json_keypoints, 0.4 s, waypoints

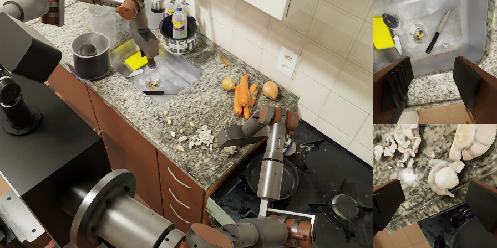R 492 -147 182, 1 35 -94, 85 -49 -18, 72. L 541 342 235, 6 -1 -100, -22 -98 0, 46. Camera -138 -552 1285, 42 42 -80, 71 -71 0
{"right": {"points": [490.3, -189.4, 294.5, 452.4, -124.6, 190.2, 530.7, -169.9, 174.1]}, "left": {"points": [533.9, 343.0, 354.9, 533.4, 309.5, 235.1, 547.7, 373.7, 235.1]}}

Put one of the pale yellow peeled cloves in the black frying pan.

{"right": {"points": [480.1, -1.0, 311.7, 442.9, 36.3, 194.5, 531.2, 11.3, 194.4]}, "left": {"points": [533.9, 343.0, 354.9, 533.3, 309.3, 235.1, 547.7, 373.9, 235.1]}}
